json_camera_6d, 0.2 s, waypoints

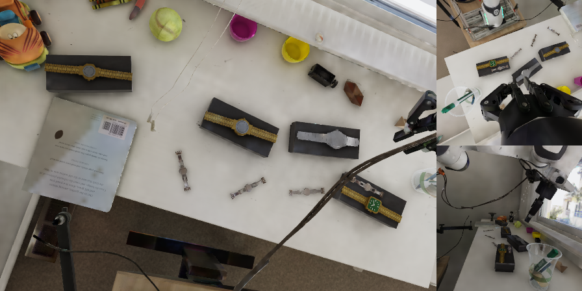R 340 -7 633, -50 36 79, -72 -68 -15, 28. Camera 709, 21 -7 -98
{"arm": {"position": [0.340, -0.007, 0.633], "rotation": [-0.486, 0.639, -0.596, -0.717, -0.682, -0.146], "gripper": 0.028}}

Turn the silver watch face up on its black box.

{"arm": {"position": [0.338, -0.013, 0.646], "rotation": [-0.597, 0.423, -0.682, -0.538, -0.841, -0.052], "gripper": 0.028}}
